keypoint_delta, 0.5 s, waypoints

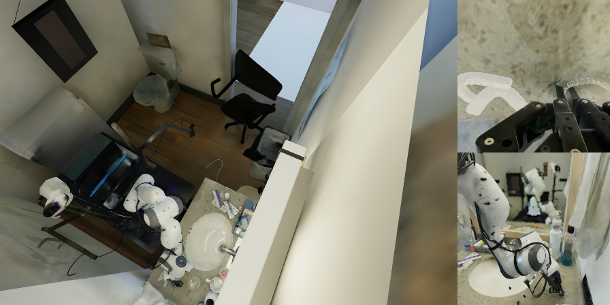R -387 1767 -159, -29 86 -42, 83 1 -55, 8. Camera 1782, 0 90 44, 100 0 0

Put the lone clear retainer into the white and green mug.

R515436567517503494507506511
